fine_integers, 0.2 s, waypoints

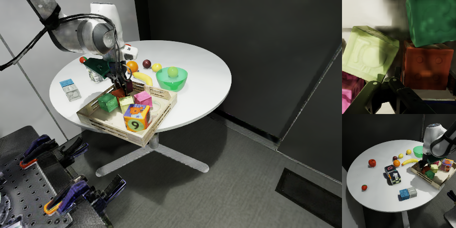R 534 149 39, -1 1 -100, 6 100 1, 63. Camera 206 -426 480, 55 50 -67, 66 -75 -2
53399,14864,3946,-946,-31330,-90,6261

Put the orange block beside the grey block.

53376,14870,3974,-949,-31327,-103,2298
